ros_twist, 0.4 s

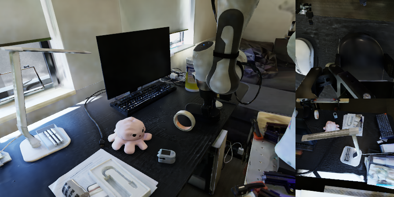R 321 -156 50, -9 -33 -94, 1 94 -33, 70. Camera 155 610 496, 50 -74 -44, -84 -54 -5

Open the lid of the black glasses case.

twist: {linear: {x: 0.002, y: 0.020, z: 0.009}, angular: {x: -0.58, y: 0.01, z: 0.00}}
gripper: {position: 0.030}
